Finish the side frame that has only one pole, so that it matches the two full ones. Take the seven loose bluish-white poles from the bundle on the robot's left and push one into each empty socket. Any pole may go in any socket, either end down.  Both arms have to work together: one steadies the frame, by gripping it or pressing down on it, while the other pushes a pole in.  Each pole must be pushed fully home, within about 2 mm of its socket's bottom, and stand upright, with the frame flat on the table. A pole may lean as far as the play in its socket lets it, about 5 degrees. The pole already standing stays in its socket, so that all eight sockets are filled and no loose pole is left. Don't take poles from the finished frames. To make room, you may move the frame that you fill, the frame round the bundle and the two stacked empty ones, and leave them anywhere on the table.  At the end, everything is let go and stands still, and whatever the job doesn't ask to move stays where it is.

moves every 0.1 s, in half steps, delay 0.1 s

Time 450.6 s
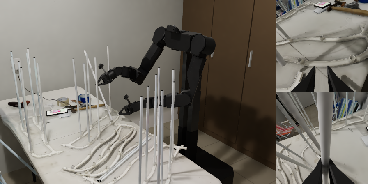C520 R430659710422543454462526589010e494664796 L466719726413547512525523594022e577676691

R498500511 L486514514492502490500
R498500511 L491514511494502491500
R498500511 L497516505496500492500e477490494
R497498508 L498516503496500492500e477490492
R497498505 L497516505494502491500
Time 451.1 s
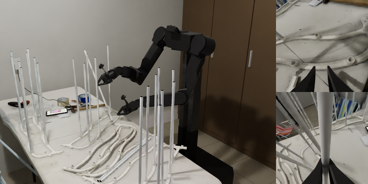C520 R430659711422543454462526589010e495664797 L463721729417554511529526592022e571674693

L494518501494500491500
L496514507497500493500
L498508503
L501506498
L502506494
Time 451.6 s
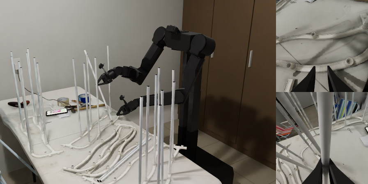C520 R430658711422543454462526589010e495664797 L462723731419558510530527591022e567673693

L502506494
L502506494
L502506497
L502504497
L502502497
hold
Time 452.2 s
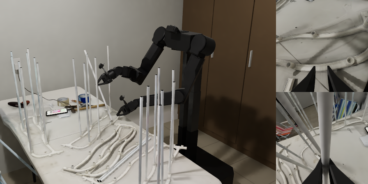C520 R430658712422543454462526589010e495664797 L462724731419558509530527591022e567673693

hold
R499506504499500502491
R499512509
R500520514
R501518513
R501514510498500499491
R503512507
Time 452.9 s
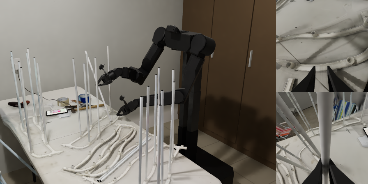C520 R429661714421541455462525589010e497665800 L462724731419559509530527591022e567673693

R504514505
R502512504
R502508504498498499491
R501506503
R502506501
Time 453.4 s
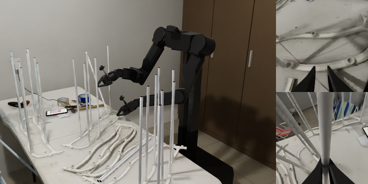C520 R429663716421540454461525589010e498666802 L462724731419559509530527591022e567673693

hold
R502502497
R502502497
R502502497
hold
hold
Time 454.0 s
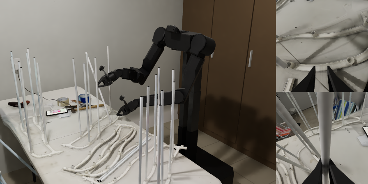C520 R429663716421540454461526589010e498666802 L462724731419559509530527591022e567673693

L497500505508504498500
L493498510516508498500
L487492506523512498500
L484496499529512496500
L485504487524510497500
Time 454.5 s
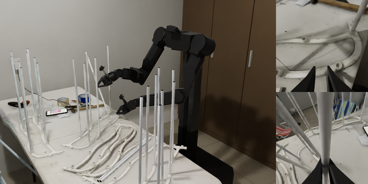C520 R429663716421540454461526589010e498666802 L461722737422557526540512591022e566672692

L487514487522508496500
R502502501 L496532485514504497500e474482485
R503504502 L498546482e476486493
R505510503 L511546488495502497500
R504514505 L518544488496498492500
